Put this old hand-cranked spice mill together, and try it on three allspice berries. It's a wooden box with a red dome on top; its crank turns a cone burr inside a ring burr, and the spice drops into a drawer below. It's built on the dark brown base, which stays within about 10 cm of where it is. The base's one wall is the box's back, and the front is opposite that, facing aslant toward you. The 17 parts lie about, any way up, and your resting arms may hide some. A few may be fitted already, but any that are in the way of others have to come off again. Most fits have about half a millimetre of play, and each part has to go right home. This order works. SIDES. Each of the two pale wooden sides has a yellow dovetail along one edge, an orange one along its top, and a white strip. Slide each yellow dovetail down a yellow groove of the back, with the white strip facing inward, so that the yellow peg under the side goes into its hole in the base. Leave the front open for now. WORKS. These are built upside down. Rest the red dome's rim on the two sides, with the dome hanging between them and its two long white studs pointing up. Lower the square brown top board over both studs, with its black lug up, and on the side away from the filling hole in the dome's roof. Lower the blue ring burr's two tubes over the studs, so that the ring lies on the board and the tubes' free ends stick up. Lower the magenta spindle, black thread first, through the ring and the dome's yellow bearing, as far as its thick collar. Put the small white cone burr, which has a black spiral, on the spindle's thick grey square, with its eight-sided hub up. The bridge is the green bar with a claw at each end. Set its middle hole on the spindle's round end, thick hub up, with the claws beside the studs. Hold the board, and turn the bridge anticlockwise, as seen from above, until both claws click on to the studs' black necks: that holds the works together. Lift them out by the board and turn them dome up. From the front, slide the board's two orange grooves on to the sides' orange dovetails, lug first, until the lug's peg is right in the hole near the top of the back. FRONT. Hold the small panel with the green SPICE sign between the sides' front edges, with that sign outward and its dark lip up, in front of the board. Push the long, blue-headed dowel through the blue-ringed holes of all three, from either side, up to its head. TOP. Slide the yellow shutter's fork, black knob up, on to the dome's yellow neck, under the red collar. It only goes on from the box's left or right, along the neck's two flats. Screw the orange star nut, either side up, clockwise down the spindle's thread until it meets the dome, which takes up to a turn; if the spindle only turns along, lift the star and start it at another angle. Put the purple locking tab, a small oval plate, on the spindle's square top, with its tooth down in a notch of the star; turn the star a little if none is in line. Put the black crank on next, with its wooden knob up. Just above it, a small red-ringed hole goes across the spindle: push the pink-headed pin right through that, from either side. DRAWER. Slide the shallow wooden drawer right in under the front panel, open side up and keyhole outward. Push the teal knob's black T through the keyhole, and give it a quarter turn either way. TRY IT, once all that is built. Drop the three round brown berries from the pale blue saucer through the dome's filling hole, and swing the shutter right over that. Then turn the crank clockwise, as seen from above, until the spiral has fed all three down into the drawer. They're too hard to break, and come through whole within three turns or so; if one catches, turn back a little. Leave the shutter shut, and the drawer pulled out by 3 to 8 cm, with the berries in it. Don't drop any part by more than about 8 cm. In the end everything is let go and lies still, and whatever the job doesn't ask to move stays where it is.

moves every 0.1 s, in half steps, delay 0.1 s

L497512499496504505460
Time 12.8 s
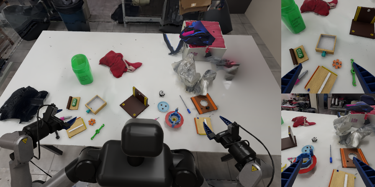C556 R602703343468526591594501533102e595725240 L399706354537557573589501454102e383706253

L495524498490506512460
L493532499487508514460e498454492
L495530498487508514460e501444488
L492532498486506512467
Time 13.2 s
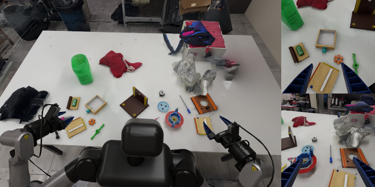C556 R602703343468526591594501533102e595725240 L398710354536564568586505450050e383701253

L493530499488508511482
L493532499488508511495e498456501
L495530498488508511500e502448499
L493530495486508512500
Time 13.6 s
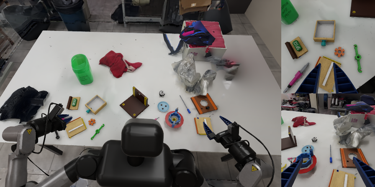C556 R602703343468526591594501533102e595725240 L397716354534572560583508444025e382694254

L492528498488510511500
L493530499488510511500
L493532499488508511500e499458512
L496520497492504506500e505458502
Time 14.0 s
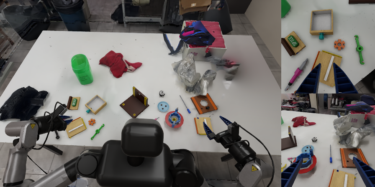C556 R602703343468526591594501533102e595725240 L396722353531579552578510438025e381688256

L494520497492504506500
L495524498490510510500
L493530499488510511500
L492530498488510511500e498466522
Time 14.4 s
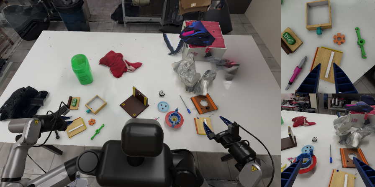C556 R602703343468526591594501533102e595725240 L395726353529584545574510434025e381682259

L496520497492506506500e502468512
L497518499491506505500
L495524498489510508500
L492530498487510509500
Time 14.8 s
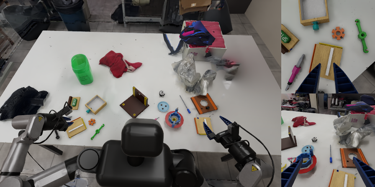C556 R602703343468526591594501533102e595725240 L394731353526589538569510429025e380677262

L492530498487510509500
L495520498492506506500e502476517
L496516497493506504500e503476514
L496518497491506505500
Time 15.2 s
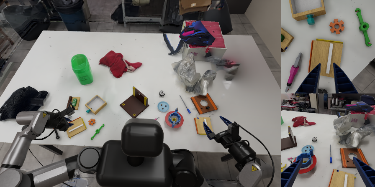C556 R602703343468526591594501533102e595725240 L392736353523593530565508424025e379674267

L497520499489508506500
L495518498492508506500
L495518498492506506500
L495516498491504505500
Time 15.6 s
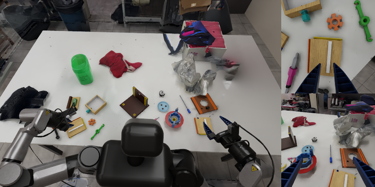C556 R602703343468526591594501533102e595725240 L392739353521595523560506420025e379672271

L496514497495504503500
L496512497495504503500e504484512
L497512499495504503500e503482514
L498510501495504503500
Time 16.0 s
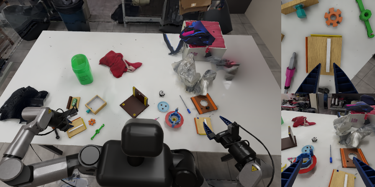C556 R602703343468526591594501533102e595725240 L391742352519596519558504418025e379670274

L497508499495504503500
L497508499496504502500
L497508499496504502500
L497510499495502503500
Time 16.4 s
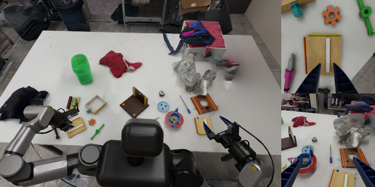C556 R602703343468526591594501533102e595725240 L391744352518597515555503417025e379669277

L497510499495504503500
L497510499495504503500
L496510497496504505500e504488512
L496510497e504488512
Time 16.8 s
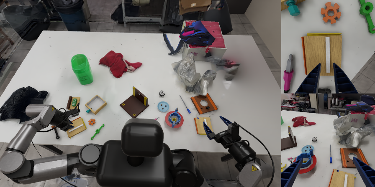C556 R602703343468526591594501533102e595725240 L391745352517598512553501415025e378669279

L497508499496502502500
L500508500496504500500
hold
hold
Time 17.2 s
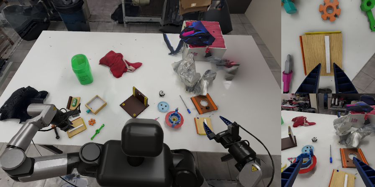C556 R602703343468526591594501533102e595725240 L390747352516598509551500414025e379668281

hold
hold
L502510499
L503518501
L503520501501500502500
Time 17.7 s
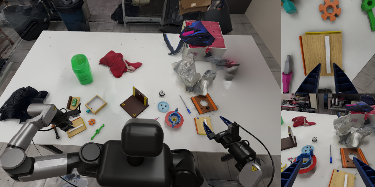C556 R602703343468526591594501533102e595725240 L390748352516598509551500414025e378668282

L504518498
L504516498
L502516499
L502514499
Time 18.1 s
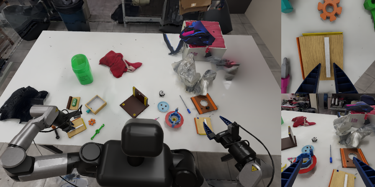C556 R602703343468526591594501533102e595725240 L390752352515598510551501414025e378668282

L502514499
L503510501
L503508501
L503508501503500501500
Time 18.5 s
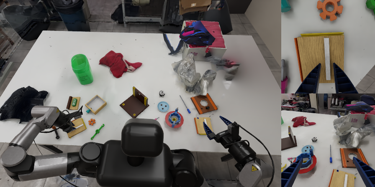C556 R602703343468526591594501533102e595725240 L391754352515598510551501414025e378668283

L502510499
L501510497
L500510500
L500510500
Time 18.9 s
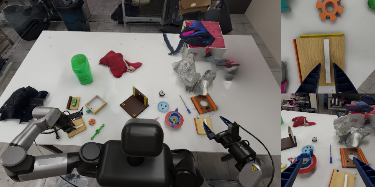C556 R602703343468526591594501533102e595725240 L391755353515598511551502414025e378668283

L503510501
L503510501
L503510501
L502510499
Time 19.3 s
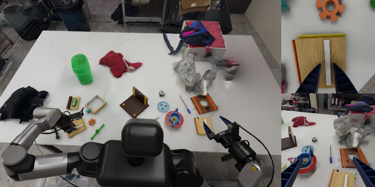C556 R602703343468526591594501533102e595725240 L391757353514598511551502414025e378669283

L502508499
L502504499
hold
L502502499500500500475
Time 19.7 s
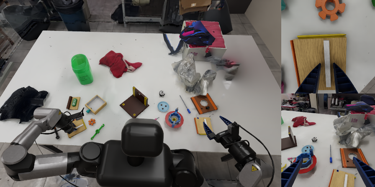C556 R602703343468526591594501533102e595725240 L391758353514598511551502414025e378669283

L502502499500500500475
L500502500500500500488
L500500500500500500490
L500500500500500500490
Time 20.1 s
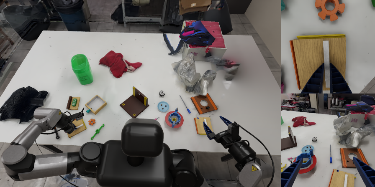C556 R602703343468526591594501533102e595725240 L391758353514598511551502414011e378669283

L500500500500500500490
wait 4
L500486500
L500472500
L499456503
L498446505
L498464505
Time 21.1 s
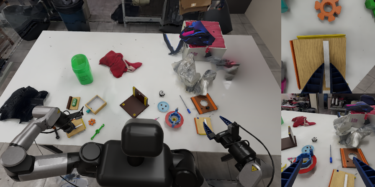C556 R602703343468526591594501533102e595725240 L391753352514599509551501414011e378668282

L500486504
L501496502
L499496503
L499496503
L501496502
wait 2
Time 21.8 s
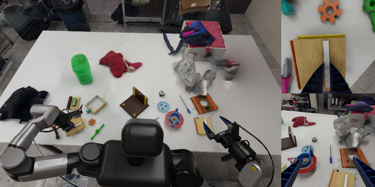C556 R602703343468526591594501533102e595725240 L391750353514598510551502414011e378668282

hold
hold
R489500506499498503460 L507496505502502499490
R478502509497496504460 L515492508504504498490
R470502511497494504460e501476486 L522490511505506497490
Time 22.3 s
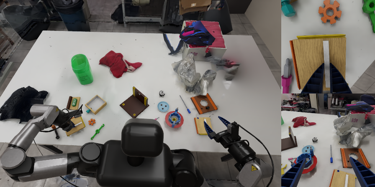C556 R601703344467526591594502533079e595724240 L392749353515598511551502414011e378668282

R470502511497494504466e501472481 L523490513505506497490
R473508512496494505479 L521490514505506497490
R471504513496494505492 L523490513505506497490
R470502511497494506500 L523490513505506497490
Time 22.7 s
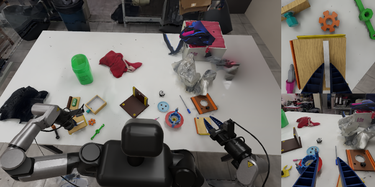C556 R595703347463527589593505537037e596721238 L396747355517598514548504412011e378668282

R470502511497492504500 L523490513505506497490
R473504512497494504500e506482494 L523490513506506499490
R471502513498494505500e506480494 L523490513506508499490
R472506511496494505500 L523492513505508497490
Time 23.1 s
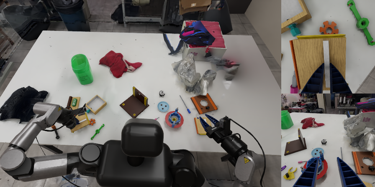C556 R590703349458527587591509541036e597719238 L400745357519597517545507411011e378669282

R470504511496494505500 L523492513505506497490
R470504511496494505500 L524490512505506497490
R470504511496494505500 L523490513505506497490
R470502511496494505500 L524490515505506497490
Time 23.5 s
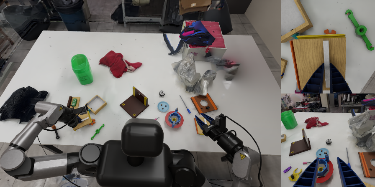C556 R584704351454527585589513544036e599717239 L404743360521596519541509409011e378669283

R472502511497494504500 L523490513506506499490
R472502511497494504500 L524490512506506499490
R470502511497494506500 L523492513505506497490
R471502513496494505500 L523492513505506497490
